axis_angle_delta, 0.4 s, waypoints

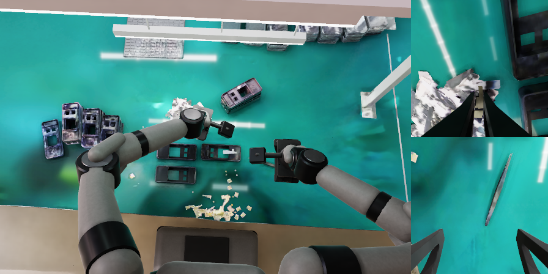R 340 -189 122, 0 8 -100, 100 2 0, 75. L 462 58 24, 1 -1 -100, -97 22 -1, 9. Camera 76 19 1169, 31 1 -95, 7 -100 1

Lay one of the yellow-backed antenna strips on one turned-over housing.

right position: 0.0 0.1 0.1; rotation: 0.14 0.14 0.98 0.3; gripper: 7.6
left position: -3.3 2.1 3.0; rotation: 0.39 0.13 0.91 1.5; gripper: 0.4
